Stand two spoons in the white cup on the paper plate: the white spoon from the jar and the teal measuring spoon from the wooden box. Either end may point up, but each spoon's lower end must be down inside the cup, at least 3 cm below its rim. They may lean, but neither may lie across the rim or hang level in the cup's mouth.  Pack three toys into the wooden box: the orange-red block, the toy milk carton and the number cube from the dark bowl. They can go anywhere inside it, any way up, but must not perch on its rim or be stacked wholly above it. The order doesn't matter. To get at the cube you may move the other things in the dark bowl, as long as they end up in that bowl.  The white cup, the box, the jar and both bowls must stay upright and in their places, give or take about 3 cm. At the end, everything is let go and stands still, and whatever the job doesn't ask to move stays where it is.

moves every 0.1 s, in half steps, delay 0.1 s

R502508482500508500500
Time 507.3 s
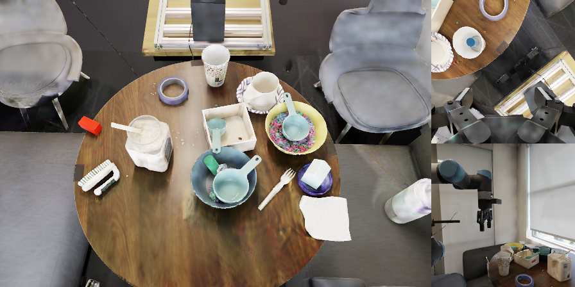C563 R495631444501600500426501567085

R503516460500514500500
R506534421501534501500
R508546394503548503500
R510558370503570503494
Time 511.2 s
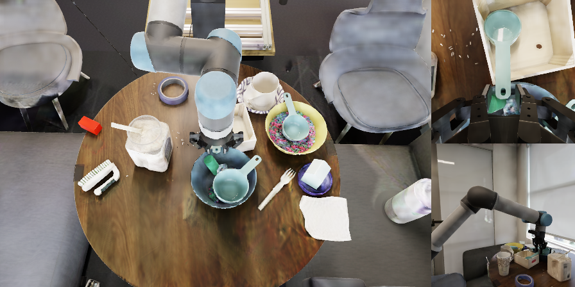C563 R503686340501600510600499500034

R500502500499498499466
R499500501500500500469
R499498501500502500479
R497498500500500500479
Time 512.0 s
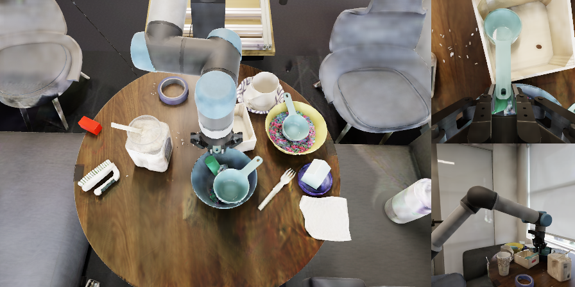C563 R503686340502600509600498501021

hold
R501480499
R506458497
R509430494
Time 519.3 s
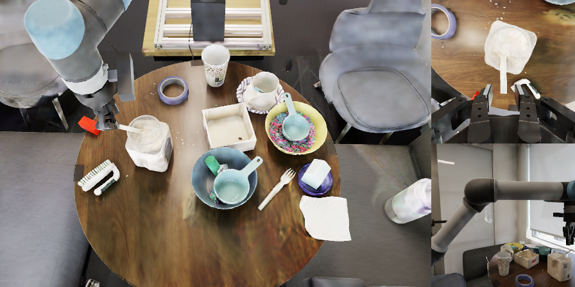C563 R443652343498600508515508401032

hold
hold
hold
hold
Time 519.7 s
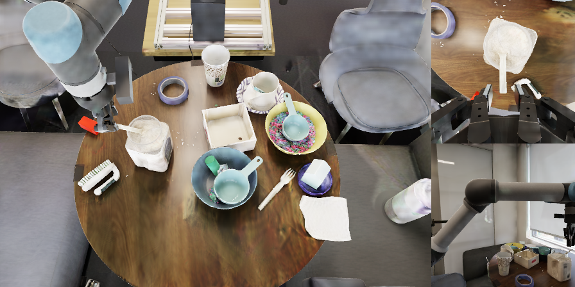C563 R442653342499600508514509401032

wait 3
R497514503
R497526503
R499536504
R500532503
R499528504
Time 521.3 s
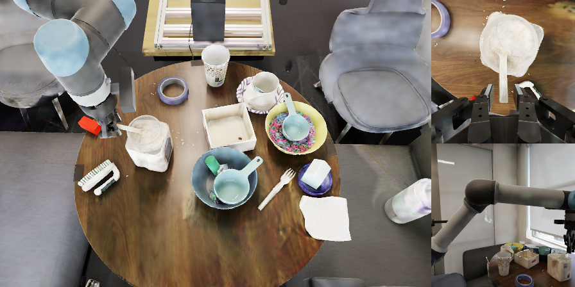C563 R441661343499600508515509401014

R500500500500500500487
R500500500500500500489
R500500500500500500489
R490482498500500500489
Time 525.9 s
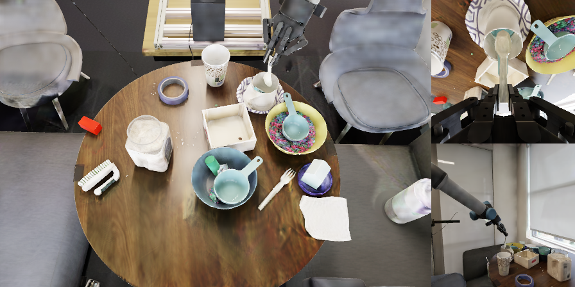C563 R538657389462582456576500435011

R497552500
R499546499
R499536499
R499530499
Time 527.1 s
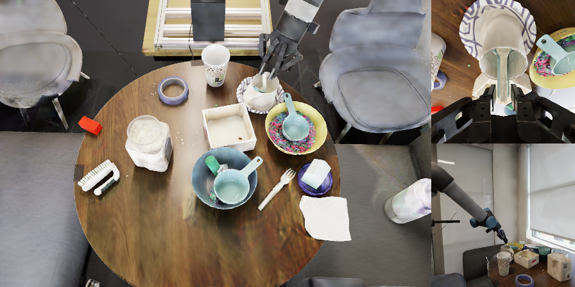C563 R538667389462582456576501435022

hold
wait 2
R503480503
R507460507
R494436511501496499500
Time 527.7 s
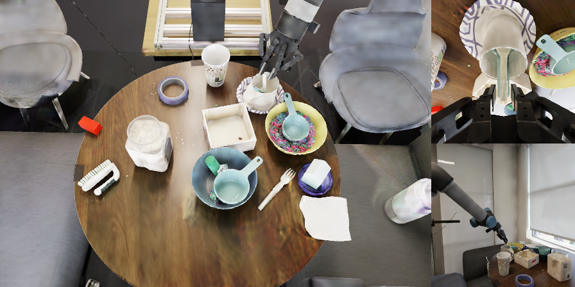C563 R538666389463582457576501435022

R479428510503492500500
R426444496507478501500
R386468483511468503500
R355500475517458503500
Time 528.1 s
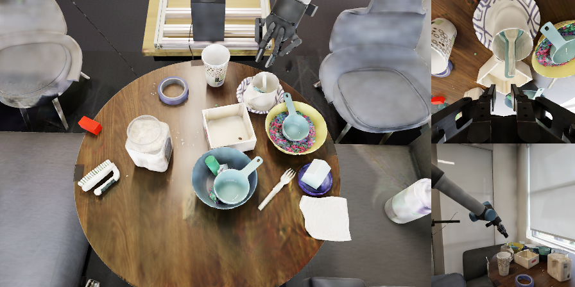C563 R527655389467583456583503444022

R355514472518454504500
R356530473521448504507
R356536473521444504507
R357542475523442503514
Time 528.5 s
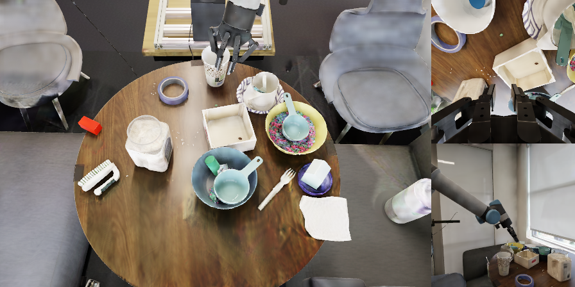C563 R501659384478588458596511474029

R357548475524440504508
R359550476525438506515
R359550476525436506509
R359550476527436505513
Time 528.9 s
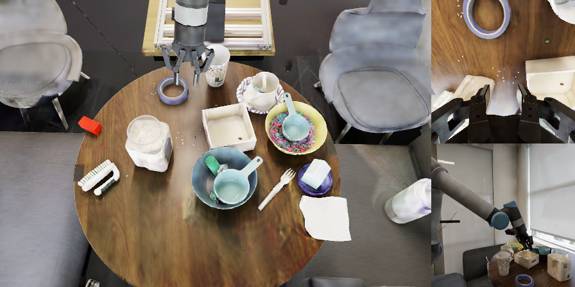C563 R476667380490594466598515514046

R357550475525436503506
R357550475525436503508
R357548475524438504500
R356548476524440504500
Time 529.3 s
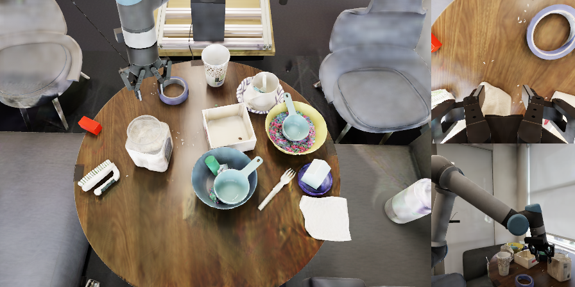C563 R450676375499598479584512553055

R356548476523442506500
R355546477521448504500
R356544476520452503500
R366548480517460503500
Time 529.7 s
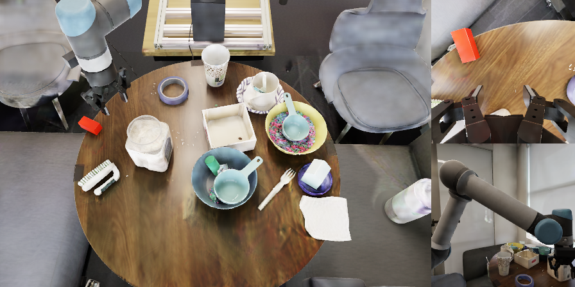C563 R427683371501600491564507577055

R377552480514464503500
R417554489510476502500
R448552492507484499500
R483534500504494499500
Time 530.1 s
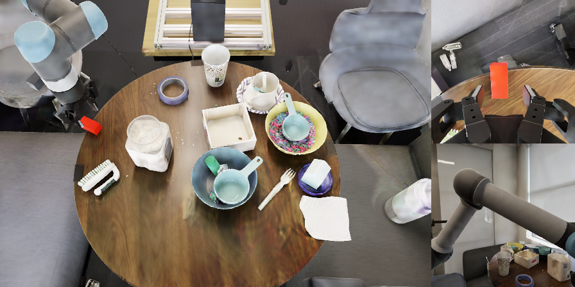C563 R408691368500600499547501588055

R492516500
hold
hold
hold
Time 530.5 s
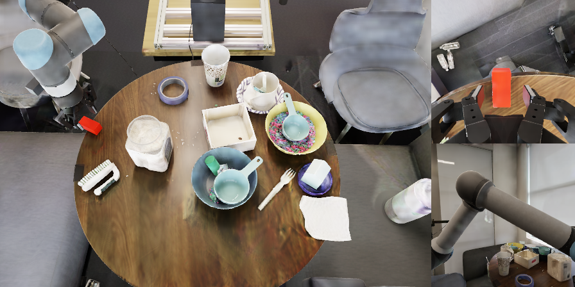C563 R406694368500600500545499589055

R501516496
R504528493
R504532493
R504526496
R501516499
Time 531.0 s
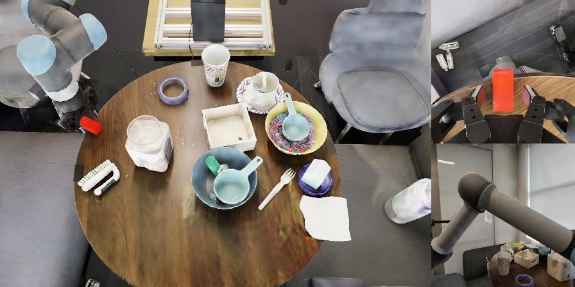C563 R406698367500600500546499589055

R503510500
R504506499
R504504499
R503504500500502500460
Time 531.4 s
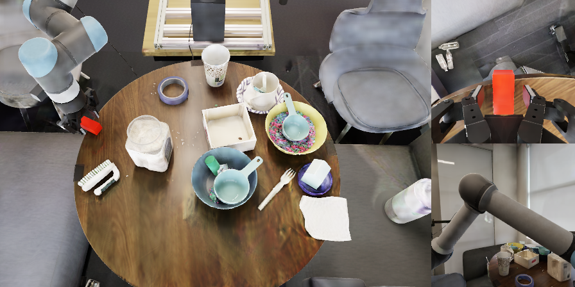C563 R406699367501600500546499589055

R503502500499502501460
R501502499499500501460
R501500499500500500464
R501498499500500500473
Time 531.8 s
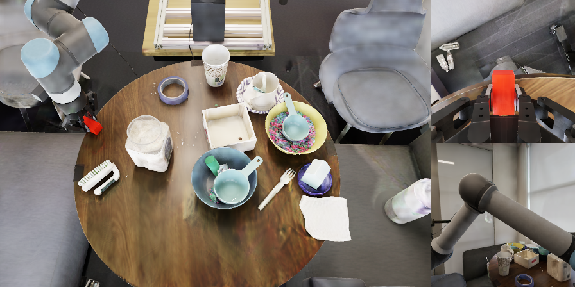C563 R407700367500600500546500589027

R501500499500500500473
R500500500500500500473
hold
hold
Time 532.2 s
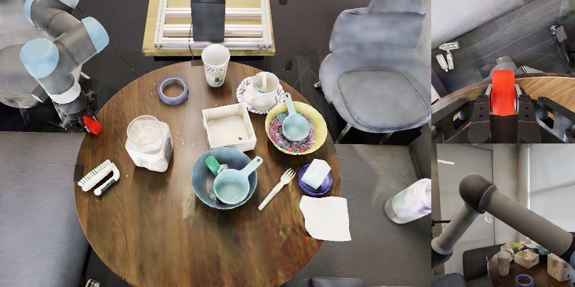C563 R407700367500600500546499589027

hold
hold
R500480500
R500462500
R514430503501490501490
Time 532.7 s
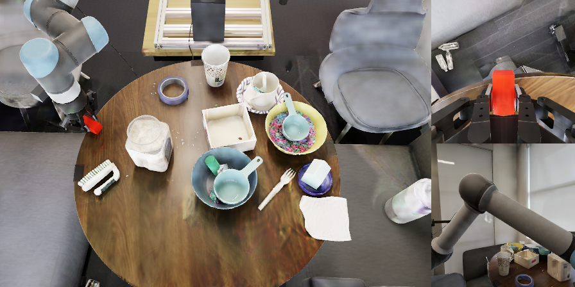C563 R407698367501600501546499589027

R530412505503480503490
R573410512504458507490
R606426519506442509490
R636442524510424510490
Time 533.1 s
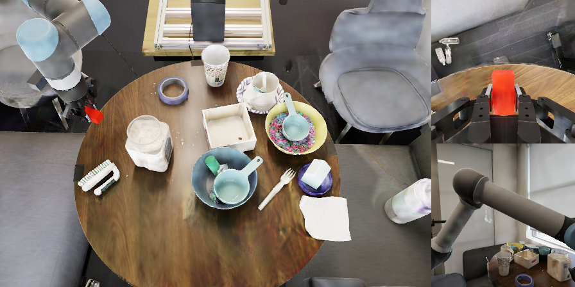C563 R418683369497600503526498597027

R637450523511418511490
R640458520513412513490
R641462516513406513490
R643466508514402511490
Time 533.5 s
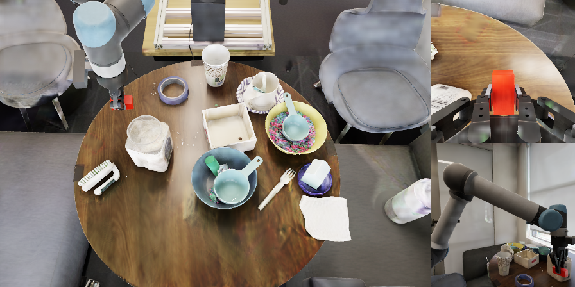C563 R443675373487599506473491596027

R643468503514400511490
R644474493513400513490
R643478486513400513490
R643488472513402513490
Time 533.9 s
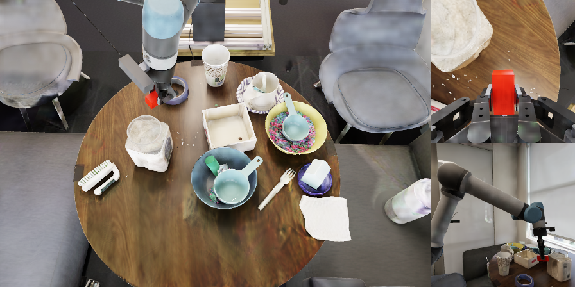C563 R465671372478597504428481567027

R640494463513406513490
R635510446511412511490
R628520439511420511490
R610534437508436509490
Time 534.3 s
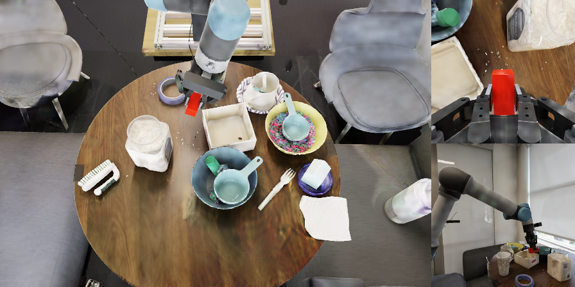C563 R493671363470595495405471509027

R592540443507448507490
R564542460504466504490
R548538472504476504490
R524524490501490501490
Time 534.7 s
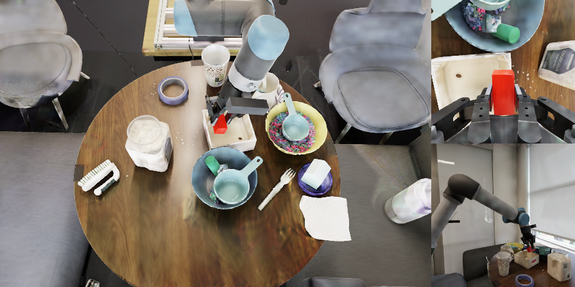C563 R506678355469594490407467483027

R511512494
hold
hold
hold
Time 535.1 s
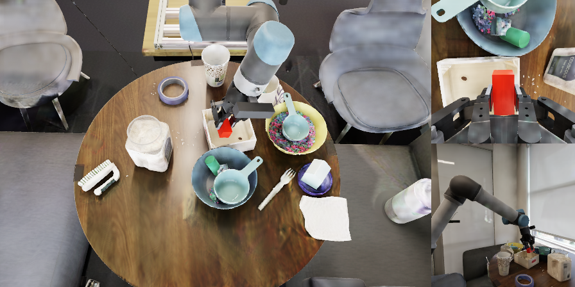C563 R508679355469594490407467481027

hold
R500520500
R499538499
R499560501
R499568501
R499566501
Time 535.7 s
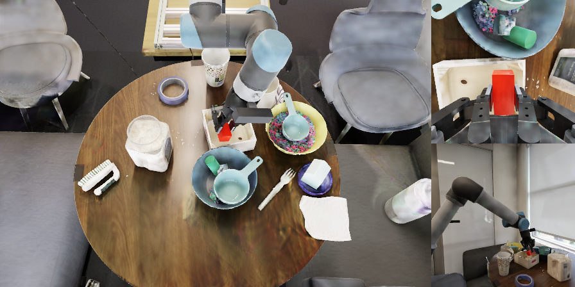C563 R508688355469594489407467481027

R499556501
R500542503
R499536504
R499520501
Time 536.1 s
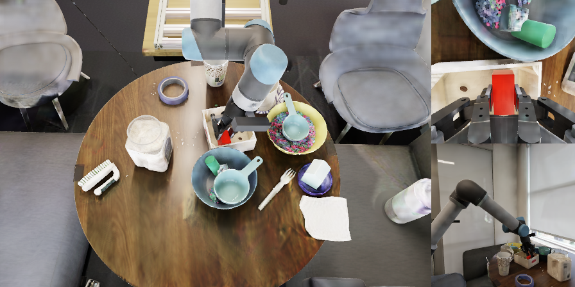C563 R508696354469594489407467481027

R500512503
R499504501501500501514
R499504501501500501511
R499504501501500501511
